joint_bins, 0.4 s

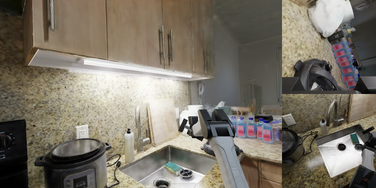R joints -51 128 97 18 22 -61, 320 -554 292, 28 -94 -21, -34 -30 89, 34. Camera -46 402 576, 71 -71 1, -71 -71 -4

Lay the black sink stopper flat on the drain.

141 132 145 107 139 170 117
